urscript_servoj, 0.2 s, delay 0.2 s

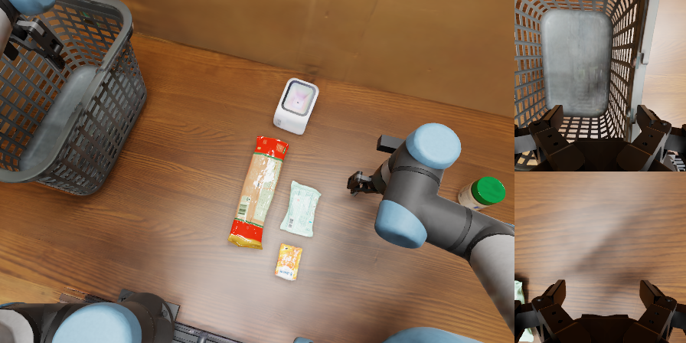R joints -190 -82 133 -140 -90 -10, 421 -189 61, -1 0 -100, 1 -100 0, 85. L joints -165 -94 97 -93 -90 15, 409 500 346, -1 0 -100, 0 -100 0, 85. Camera 141 24 820, 33 9 -94, 26 -97 0
servoj([-3.3162, -1.4309, 2.3202, -2.4518, -1.5717, -0.1820]) # right
rq_move(0) # right
servoj([-2.8713, -1.6389, 1.7014, -1.6268, -1.5747, 0.2671]) # left
rq_move(0) # left

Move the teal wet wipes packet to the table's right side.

servoj([-3.0461, -1.4604, 2.3523, -2.4581, -1.5698, 0.0884]) # right
